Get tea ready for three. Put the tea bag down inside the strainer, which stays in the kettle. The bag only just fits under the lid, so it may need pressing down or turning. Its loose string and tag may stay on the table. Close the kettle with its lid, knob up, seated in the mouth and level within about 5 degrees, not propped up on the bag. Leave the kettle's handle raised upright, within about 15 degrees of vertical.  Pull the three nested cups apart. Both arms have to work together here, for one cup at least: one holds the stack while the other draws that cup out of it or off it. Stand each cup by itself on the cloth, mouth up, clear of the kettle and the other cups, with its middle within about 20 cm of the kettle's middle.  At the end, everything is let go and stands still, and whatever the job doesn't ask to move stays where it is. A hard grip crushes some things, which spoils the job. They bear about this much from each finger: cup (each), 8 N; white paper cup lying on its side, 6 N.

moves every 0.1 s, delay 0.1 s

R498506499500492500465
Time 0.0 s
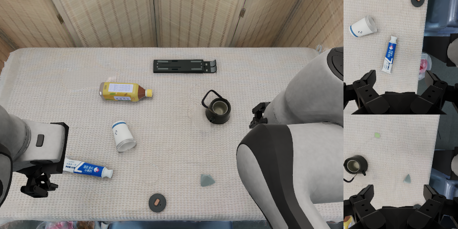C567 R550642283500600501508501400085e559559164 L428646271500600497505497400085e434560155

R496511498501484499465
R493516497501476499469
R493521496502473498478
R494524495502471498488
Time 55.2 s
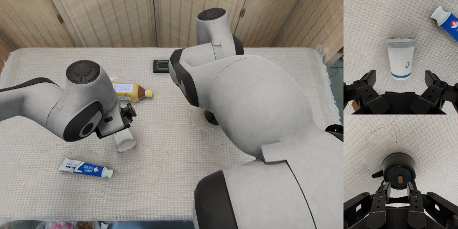C567 R540689341521596482561501579030e531571247 L450692314500600500408500460085e410562226

R502500497
R501500498
hold
hold
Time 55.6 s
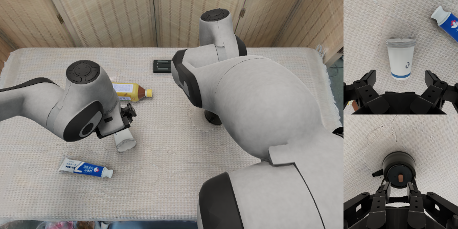C567 R541689340520596483561501579030e532570246 L450692314500600500408500460085e410562226

hold
hold
hold
hold
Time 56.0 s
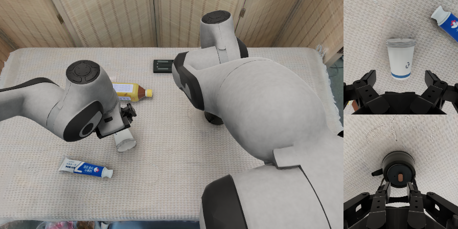C567 R541689340521597485560500580030e532569245 L450692314500600500408500460085e410562226

hold
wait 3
Le514495498
Le528491495
Le542488492
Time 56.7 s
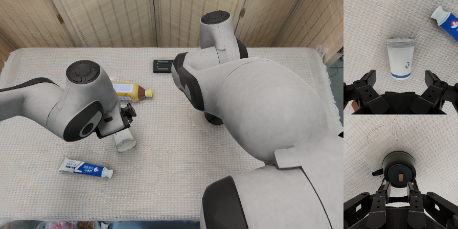C567 R541689340521597485560500580030e533569245 L450692314500600499408500460085e411562227

L500496501e553485487
L499492502503500502500e558484483
L498491501503500502500
L498492499503500501500
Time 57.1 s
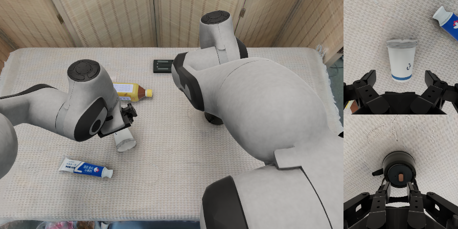C567 R541689340521597485560500580030e533569245 L451693315501600498408500460085e422559227

L497498495
L495507494
L496511495
L500510498
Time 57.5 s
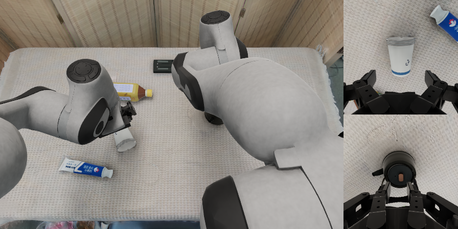C567 R541689340521597485560500580030e533569245 L450690314498600501408499460085e428557222

L505506500
L507504503
L507502503
L504501504
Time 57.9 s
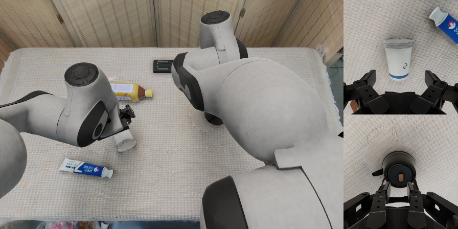C567 R541689340521597485560500580030e533569245 L450692313500600500408500460085e428557223

L502500505
L501499505
L500499504
hold
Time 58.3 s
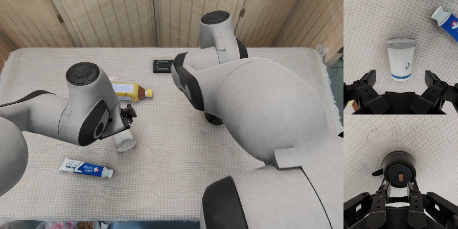C567 R541689340521597485560500580030e532569245 L451692314500600501408501460085e428558224

hold
L498500499
L498499498
L498499498
L498499498
L498499498
L499499499
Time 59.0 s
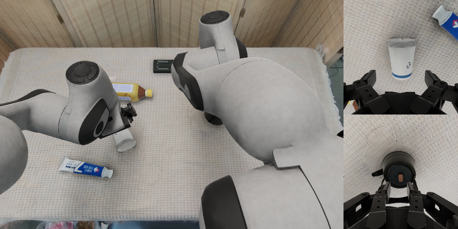C567 R541689340521597485560500580030e532569245 L451692315501600500408501460085e427558224

hold
hold
hold
R493495506 L498514500
R485491513 L498529500
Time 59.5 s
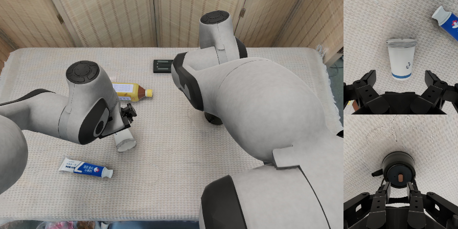C567 R541689340521597485560499580030e532569245 L450692314501600500408501460085e427558225

R484490513 L498532500
R486478510 L501538501
R491467506499502500500 L504538501
R495462504499503500500 L506535502
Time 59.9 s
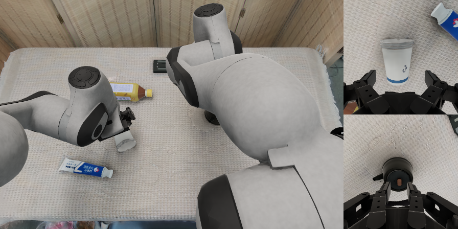C567 R537685344521597486560499580030e532570246 L448699314500600498408499460085e425560229

R498468501503510501500 L507536503
R500477497506517503500 L507538504
R501486493508522504500 L507540505
R499491491510524505500 L507542506
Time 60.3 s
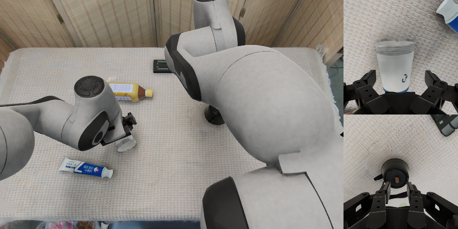C567 R536678347520597488568495574030e533568245 L448708313499600498408499460085e422564236

R496495490511525506500 L507532506
R495496489511526508500 L507522506
R494496489511526509500 L507512506
R495495489511526509500 L506505506
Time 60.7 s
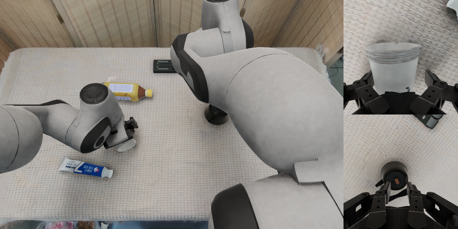C567 R537676347515599493584491554030e535566242 L448717313500600498408499460085e421569242

R495494489510526510500 L506503506
R495494489510526511500 L506503505
R495495489510527511500 L505503503
R495495489509527511500 L503503501
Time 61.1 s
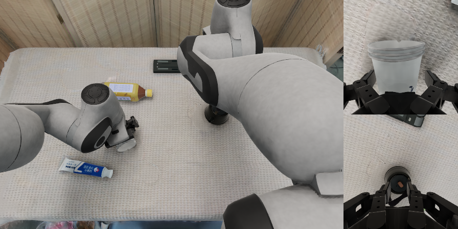C567 R538675348508600500595492530030e537563239 L449717314500600499408500460085e421569242

R495496489509527512500 L501503501
R495496489508527512500e519486480
R495496489508526513500e519487480
R496495489508526513500
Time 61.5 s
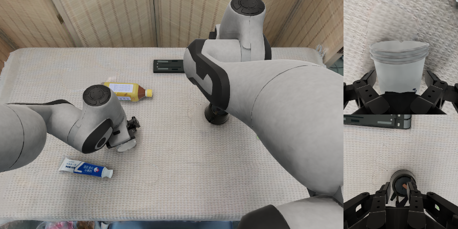C567 R538674348501600507600498503030e540561236 L450718314500600500408500460085e421570243

R496495489507526514500
R496495489507527515500
R496495490506526515500
R498495490506526515500
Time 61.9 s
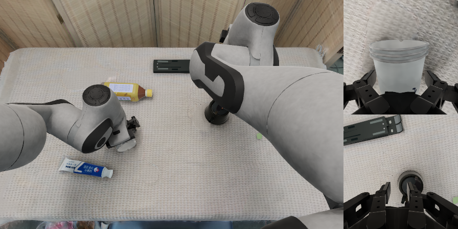C567 R538673348494599514597510478030e543559233 L450718314500600500408500460085e421570243

R498495490505526515500
R499495490505526515500
R499495490504526516500
R500495490504526516500
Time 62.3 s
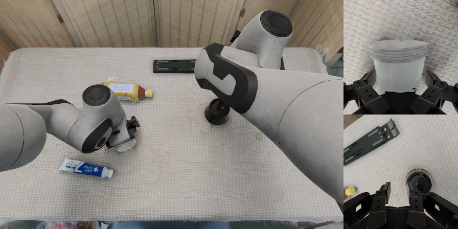C567 R538672348486597521586522455030e545558231 L450718314500600500408500460085e421570243

R500495490503526517500
R501496490503526517500
R501496490502525517500
R501496490502525517500
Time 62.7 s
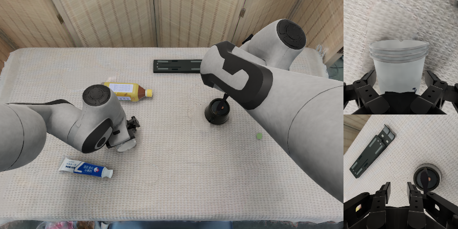C567 R538671348478594528568535435030e547557229 L450718314500600500408500460085e421570243

R500495490501525517500
R500495490501525518500
R499495490501524518500
R500495490501524518500
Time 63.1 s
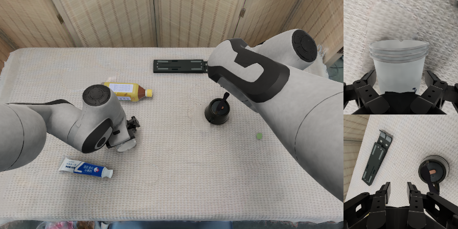C567 R539670348471590534544544422030e548556228 L450718314500600500408500460085e421570243

R500495490500523519500
R500495490499523519500
R500495490499523519500
R500495490498523520500
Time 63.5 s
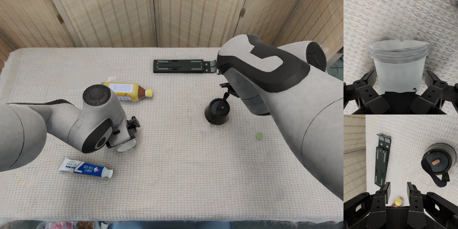C567 R539669348465584540517548414030e550556227 L450718314500600500408500460085e421570243

R500495490498522520500
R500496490497522521500
R500496489497521521500
R499495489496520522500
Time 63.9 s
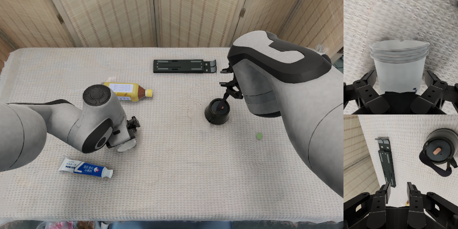C567 R540668348460579547489546412030e551555226 L450718314500600500408500460085e421570243

R498495489496519523500
R497494489495519524500
R498494490495519525500
R498494490495518525500
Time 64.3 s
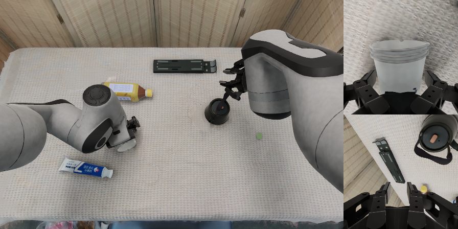C567 R541667348455573552463538415030e552555226 L450718314500600500408500460085e421570243

R498494490495518525500
R499494490495517525500
R499494490494517526500
R499494490494517526500
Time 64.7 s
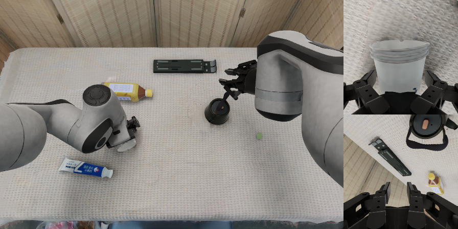C567 R541666348449566556442522421030e553555225 L450718314500600500408500460085e421570243

R500494490494516526500
R499494490494516527500
R499495490496511520500
R499496490498507513500
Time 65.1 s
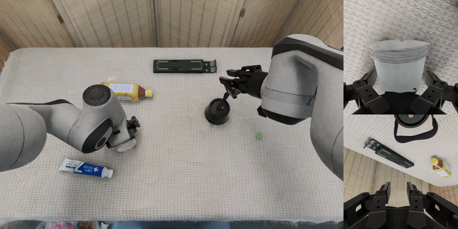C567 R542665348445558560428502431030e554555225 L450718314500600500408500460085e421570243

R498496491499503508500
R496496492500502506500
R496496492501502505500
R497497492501501505500
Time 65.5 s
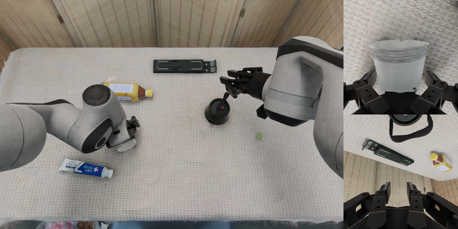C567 R542665348443556560425496433030e555555225 L450718314500600500408500460085e421570243

R498498492501501504500
R499498494
R499499496
R499499499
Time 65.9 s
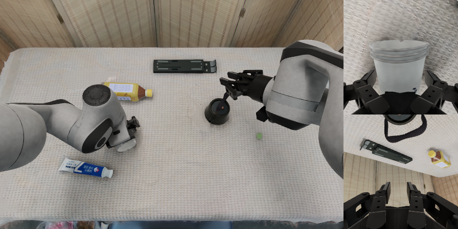C567 R542664346442554561425493435030e556554224 L450718314500600500408500460085e421570243

hold
hold
R500502501
R500502501
